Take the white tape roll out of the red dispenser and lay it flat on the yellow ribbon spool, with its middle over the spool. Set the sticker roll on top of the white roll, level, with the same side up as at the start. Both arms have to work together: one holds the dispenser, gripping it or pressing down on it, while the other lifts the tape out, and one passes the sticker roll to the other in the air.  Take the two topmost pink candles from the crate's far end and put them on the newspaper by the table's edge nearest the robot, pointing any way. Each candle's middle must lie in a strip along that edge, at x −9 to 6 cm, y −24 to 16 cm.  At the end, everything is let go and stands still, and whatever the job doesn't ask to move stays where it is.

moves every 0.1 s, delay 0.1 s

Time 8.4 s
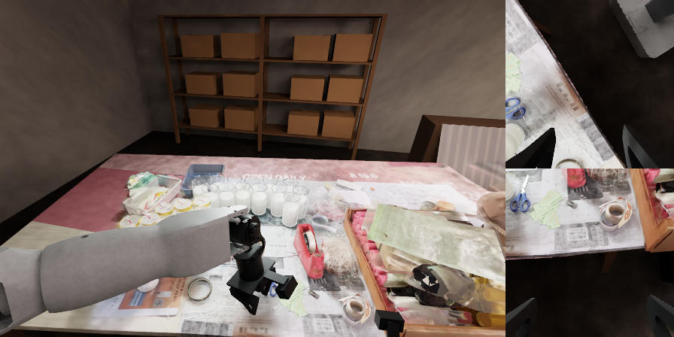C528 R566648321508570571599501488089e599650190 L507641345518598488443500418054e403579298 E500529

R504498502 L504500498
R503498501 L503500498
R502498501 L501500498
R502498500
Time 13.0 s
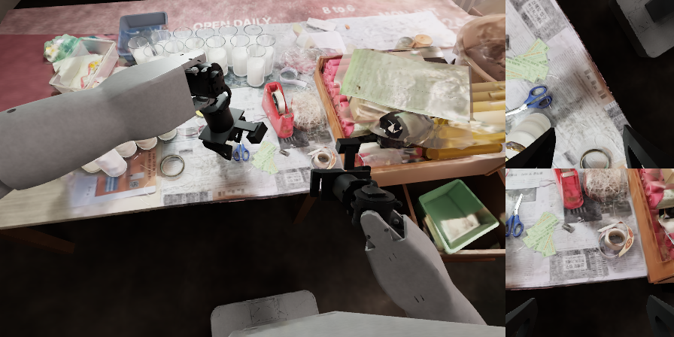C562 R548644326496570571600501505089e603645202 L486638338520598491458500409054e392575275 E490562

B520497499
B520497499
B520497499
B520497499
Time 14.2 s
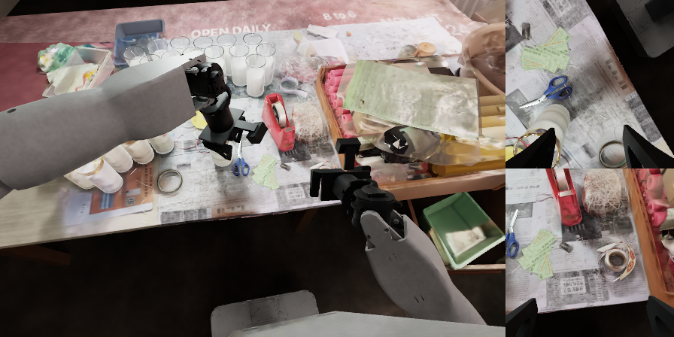C562 R548643326496570571600501505089e604644202 L487637338520598491458500409054e392574275 E490562

B520496499
B520496499
B520496499
B521497499
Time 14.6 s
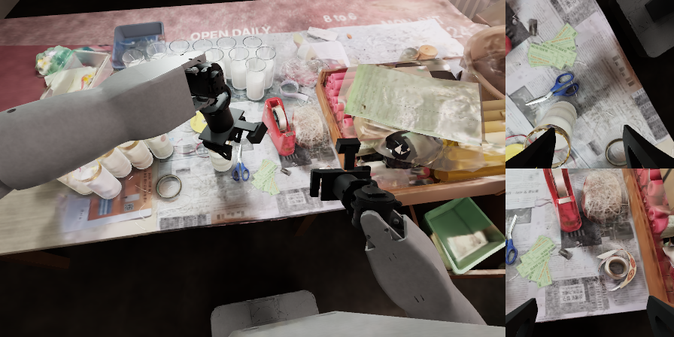C562 R547644321496570571600501504089e602646196 L486638333520598491457500410054e391575270 E490562

B521497499
B521497499
B520497499
B520497499
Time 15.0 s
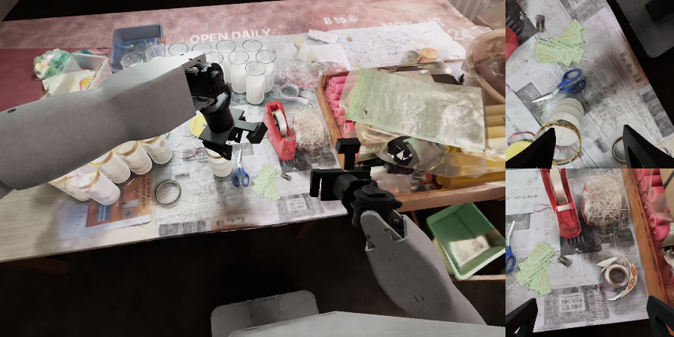C562 R546641324496570571600501505089e601643200 L485635336520598491457500409054e390572273 E490562

B520497499
B520497499
B520496499
B520496499
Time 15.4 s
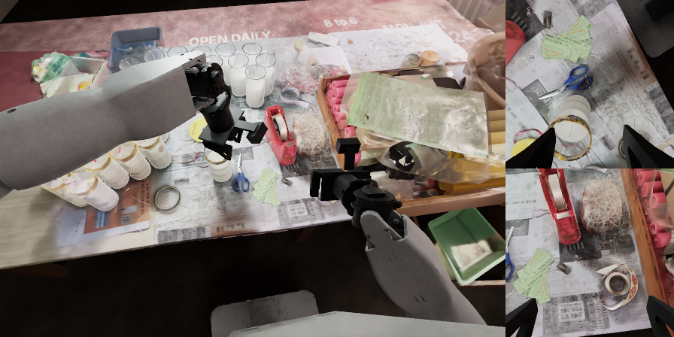C562 R547641323496570571600501506089e603642199 L485634335520598491458500409054e391572271 E490562

B520496499
B520497499
B520497499
B520497499
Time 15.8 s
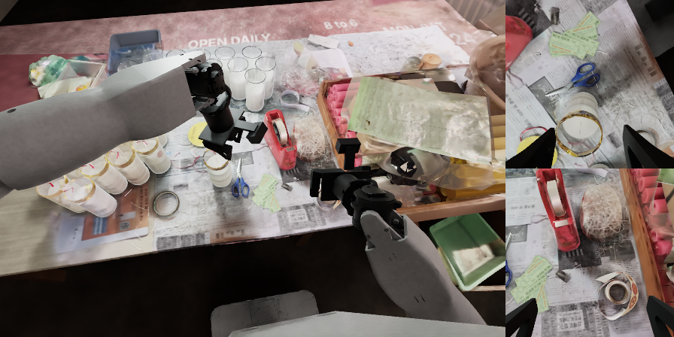C562 R550642324497570571600501504089e603643199 L488636337520598491457500410054e393573275 E490562

B520497499
B520497499
B520496499
B521496499
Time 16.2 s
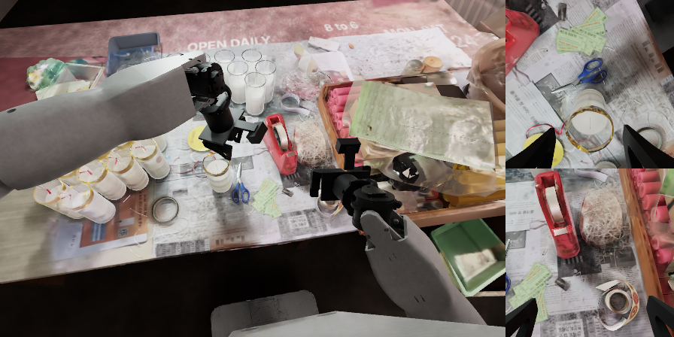C562 R549642324495570571600501506089e606644201 L488636335520598491459500409054e394573271 E490562

B521496500
B521497500
B520497499
B520497499
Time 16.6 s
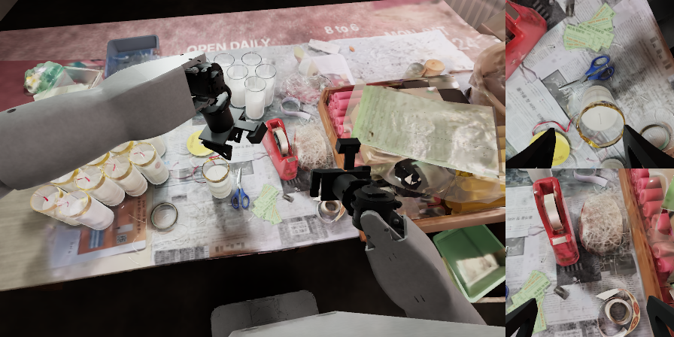C562 R551641325496570571600501505089e606642201 L489634337520598491458500409054e395572274 E490562

B520497499
B520497499
B520497499
B520496499
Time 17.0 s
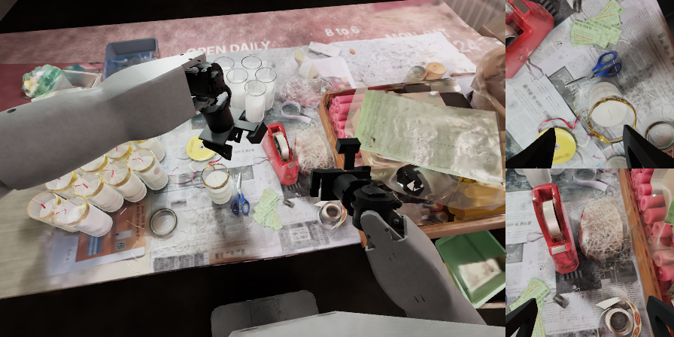C561 R549642326496570571600501505089e605644202 L487636338520598491458500409054e393573274 E490562

B520496499
B520496499
B520497499
B520497499
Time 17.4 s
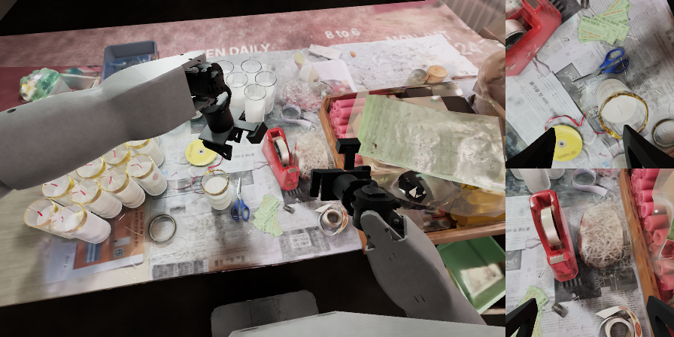C562 R548640323496570571600501505089e604642200 L487634335520598491458500409054e392571272 E490562

B520497499
B520497499
B521497499
B521497499
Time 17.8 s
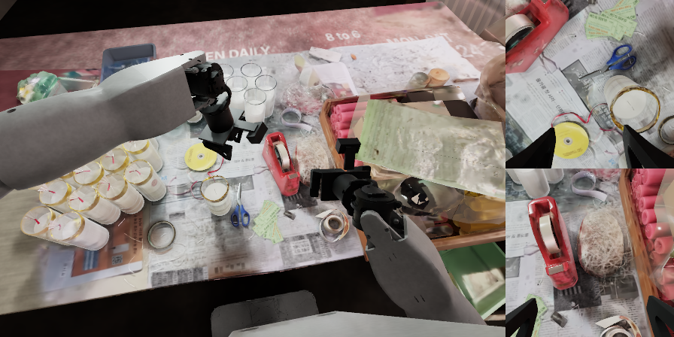C562 R550641324496570571600501505089e604643200 L488635336520598491458500409054e393572273 E490562

B521496499
B520496499
B520496499
B520497499
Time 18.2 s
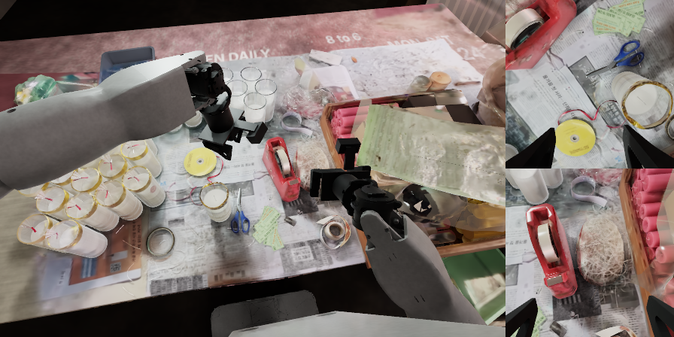C561 R549642326495570571600501506089e606644203 L487636338520598491459500409054e393573274 E490562

B520497499
B520497499
B520497499
B520497499
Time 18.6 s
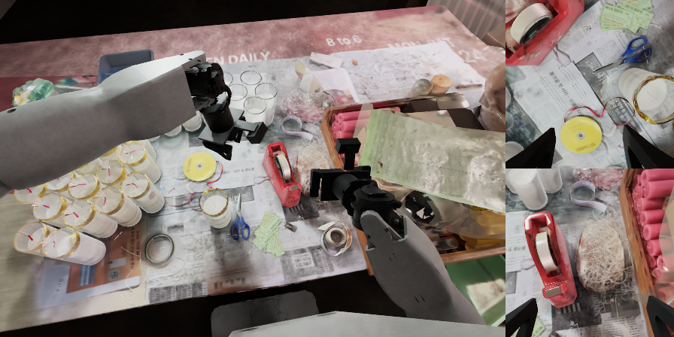C561 R548637321497570571600501504089e602638196 L487631333520598491457500410054e391568271 E490562

B520497499
B520496499
B520496499
B520496499
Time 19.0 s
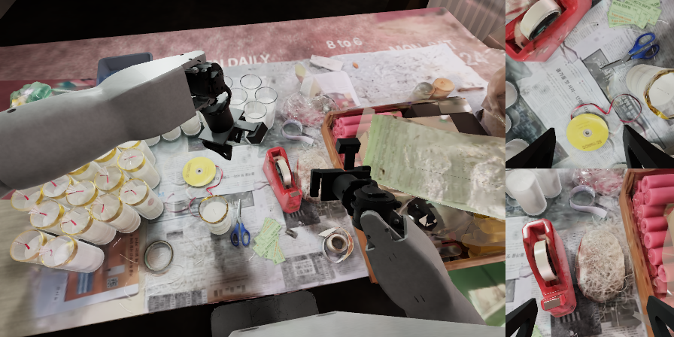C561 R546640320496570571600501504089e600641196 L484633333520598491457500410054e389571270 E490562

B520497500
B521497499
B521497499
B516497500
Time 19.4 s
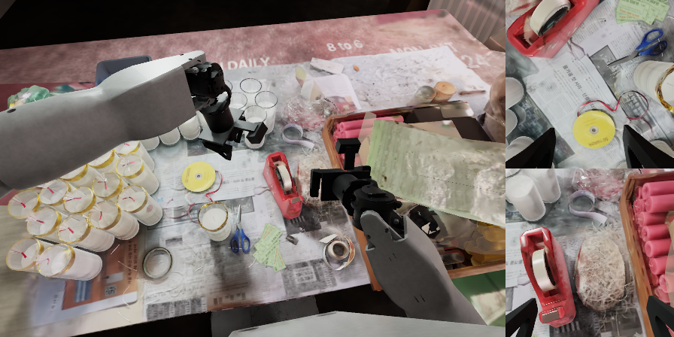C562 R552637325495570571600501506089e609639202 L490631336520598491459500409054e396568272 E490562

B511498500
B506498500
hold
hold
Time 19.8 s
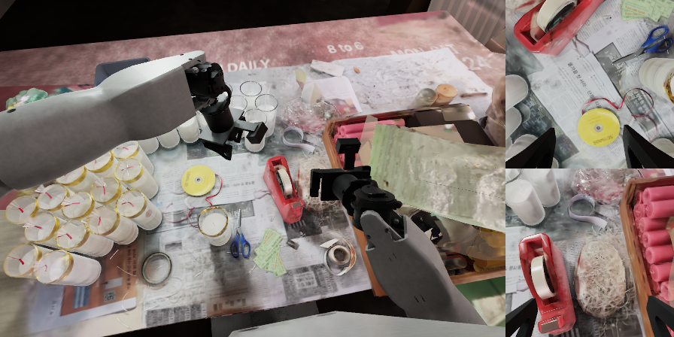C562 R547647323497570571600501504089e602648199 L486641336520598491457500410054e391578274 E490562

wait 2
R497504495503498501500 L507503501500505500500
R494511490507496502500 L515508501501510501500
R492522481510493501500 L526514500501515501500
R493529476512492500500 L533516499501518501500
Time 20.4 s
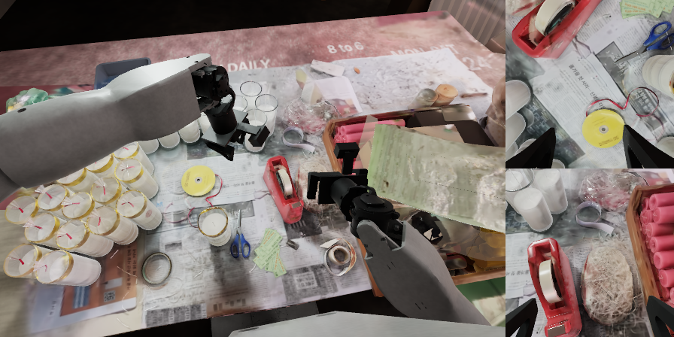C562 R545648322492564576600504507089e609645196 L489643336518598490450501414054e394579276 E490562

R491531473513491501494e537470469 L536517499501519501500e530515519
R492532473513491501494e527473470 L535517500501519501500e531517517
R491532472512493502493 L535520497500519501500
R487532471512491502500 L534519498500519501500
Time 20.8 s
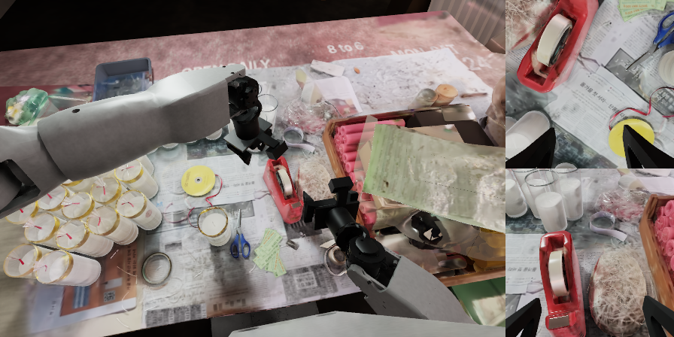C562 R541659313482547587598503518082e623635186 L501650336514598488429502429054e404583283 E490562

R491530475513492501495 L534519499501519501500
R493528479512493501500 L532517500501517501500e532516511
R495519486507495501500 L523511499500511501500e523516505
R496517493504497500500 L520511496499509500500
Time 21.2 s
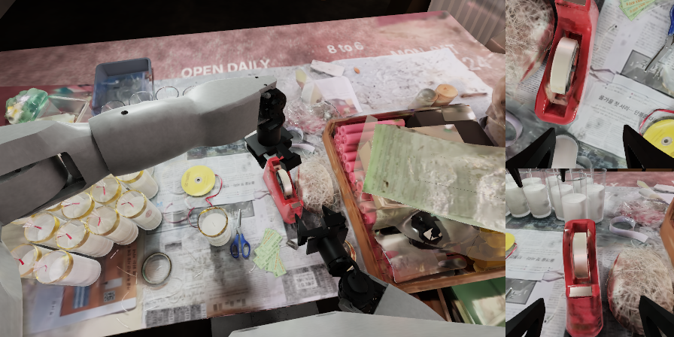C562 R536670305472531591596502528077e628630182 L512658337509599487414501448054e415587288 E490562

R496515498504498500500 L517510497500510500500
R496516499503498501500 L515508501501509501500
R496515498502498501500 L513507501500507501500
R497506501 L512503500500505500500e512509501
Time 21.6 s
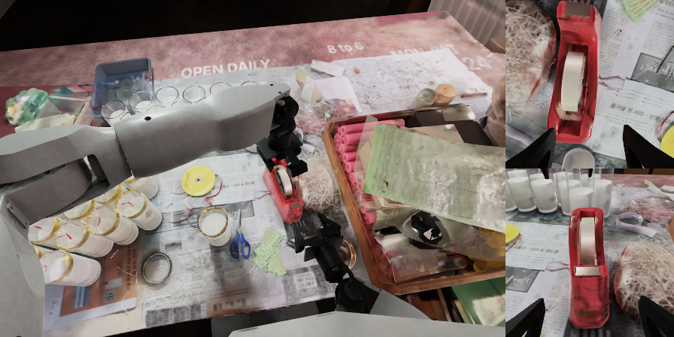C562 R535677303469527591595501532077e628630182 L517662336507599486409500459054e421591289 E490562

R497505502 L509502500500504500500e509510499
R497505502 L508504497500504500500
R497506503 L506506497500504501500
R497505503 L507504498500504500500
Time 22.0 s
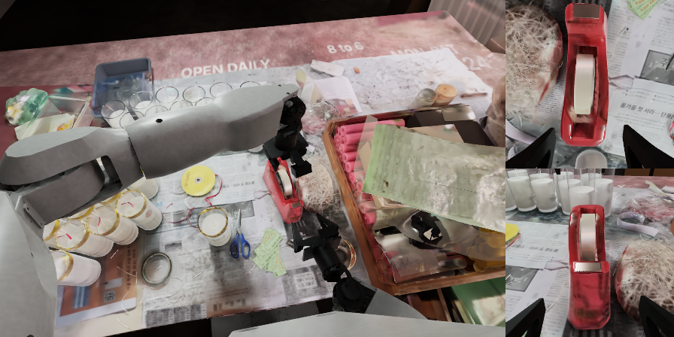C562 R535679303469526591595501532077e627631183 L521663336506599487407501464054e425593290 E490562

R497505503 L509503499500504500500
R498505502 L507503500500504500500
R498502501 L504502499
R498499500 L502500499e503504498
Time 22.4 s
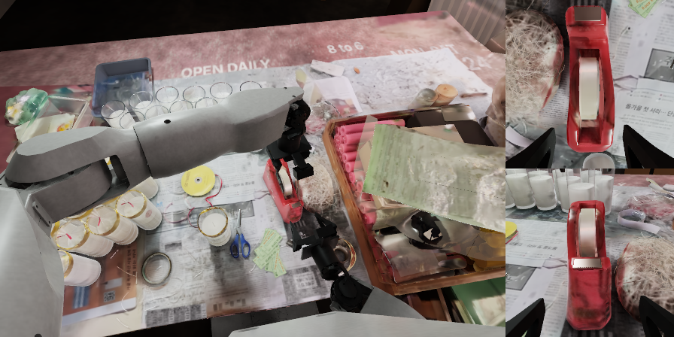C562 R535682305469526592595501532077e626632184 L523664336505599486405500469054e427594291 E490562

R498498500 Le502504498
R498498500 L501501498
R498498500
R498498500 L500498500
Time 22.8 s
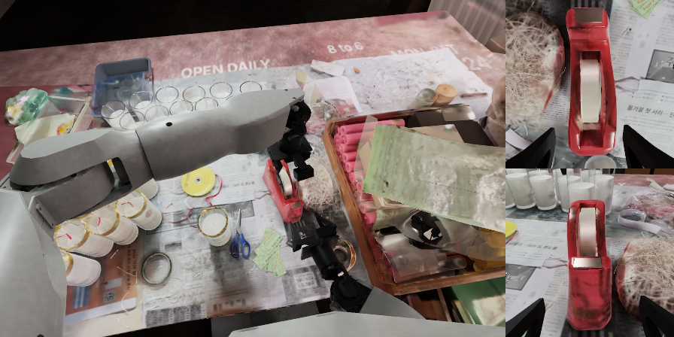C562 R534682305469526591595501532077e626632184 L523665336505599486405500469054e427595290 E490562

L500498500
hold
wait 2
R497500508501499500500 L501507497
R494501516 L502515495500499500500
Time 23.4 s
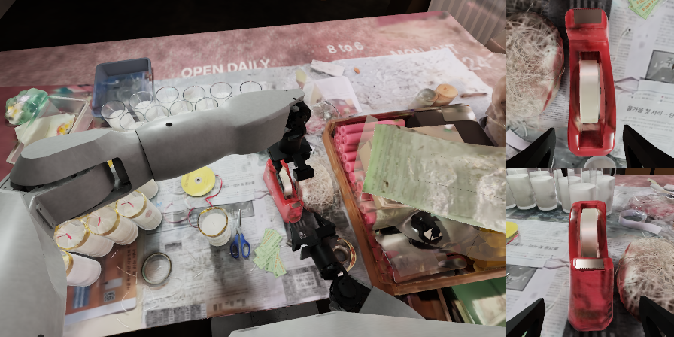C562 R534682305468526591595501532077e625633184 L523665336505599486405500469054e428596290 E490562

R492501526 L503525493
R490501531501500500500 L504531492
R491501526 L503530492e508522489
R493502519 L503526494e508522488
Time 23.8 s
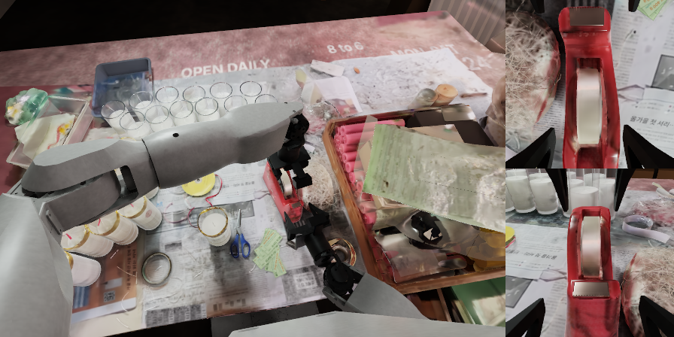C562 R531683314467524592594500534077e622637189 L523675334504599487405500469054e429600288 E490562

R497500509500500500460 L503519494
R499500503499500500460 L502512496
R500501499499500500465 L502503500500500500460
R502501499499501500485 L501499502500500500460e503503498
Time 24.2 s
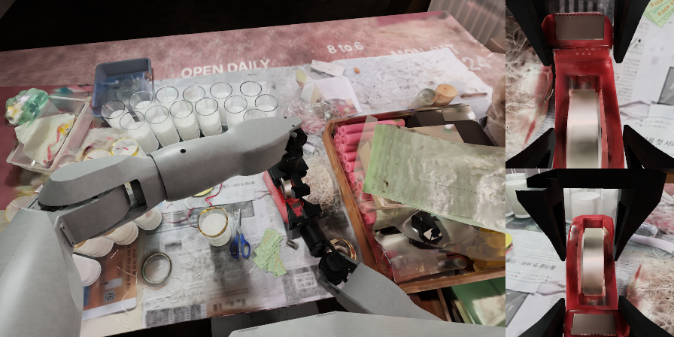C562 R529682318466522591594500535043e619639193 L523683331504599485405499468048e430606285 E490562

R502501499499501500486 L501498502500500500460e502502498
R502501499499501500486 L501498501500500500479
R502501500 L501499499500500500480
R502501500 L501499499500500500480
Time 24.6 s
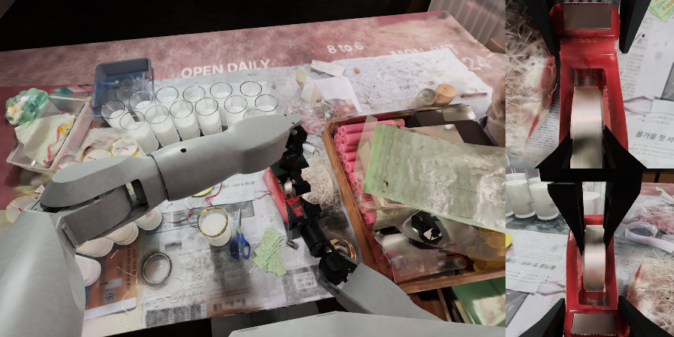C562 R528682318466522591594500535043e619639193 L524682333505599486405500468020e431606285 E490562

L501498500500500500480
L501498500
L501498500
L500496500
L500495500
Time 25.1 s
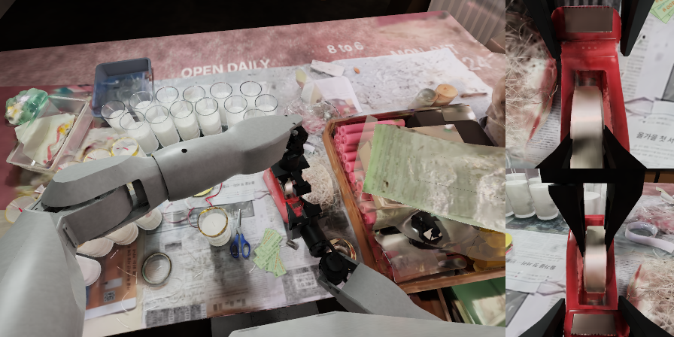C562 R529682318467523592594500534043e619639193 L524682333505599486405500468020e431606285 E490562

L499485501
L499475501
L500465501
L499457506
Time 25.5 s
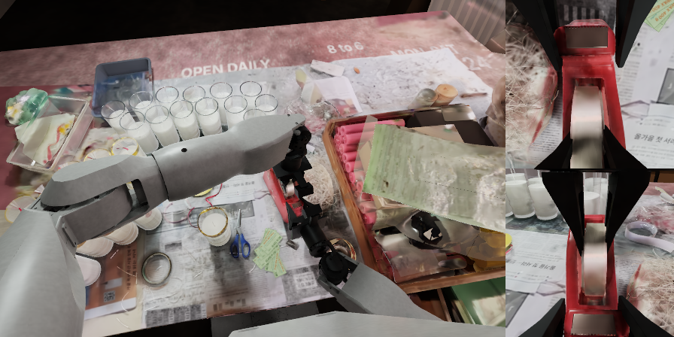C562 R529682318467523592594500534043e619639193 L525678330504599484405499470020e431605285 E490562

L496458507
L493460505502498499490
L490461504503496499490
L488460504503495499490e479469507
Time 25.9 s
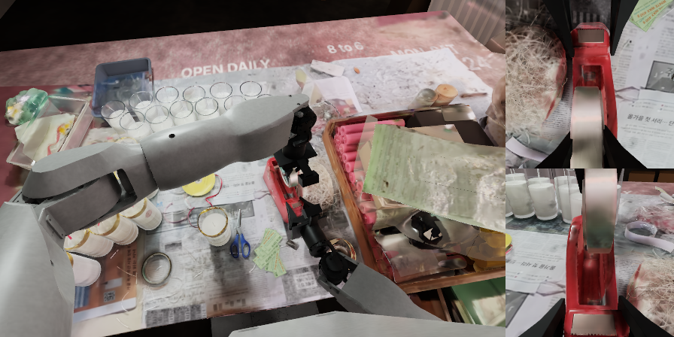C562 R529682318467523592594500534043e619639193 L525663331505599486405500468020e427600287 E490562

R501500500500500499530 L477469508506491498490e469470500
R501500499500500499530 L467475513509486497490
R500498499501499499524 L457488514510483496490
R495491499502497501505 L454501509510482496490
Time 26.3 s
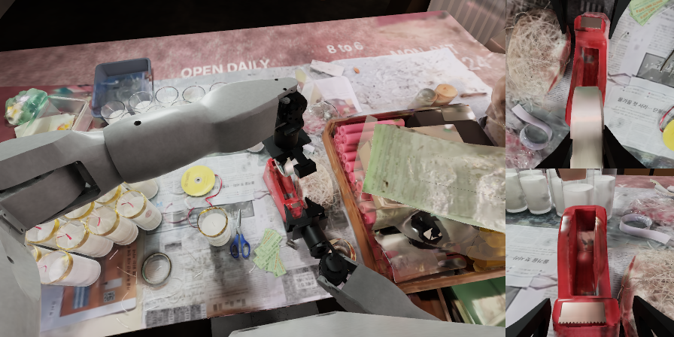C562 R530685318469525592595500532069e619639193 L518651334511599496411508456020e417592286 E490562

R500490491 L455507506509483496490
R505489481 L458507504509483495490
R511491471501500500500 L459505506509483495490
R517495467500501499500e514480473 L458503508510483495490
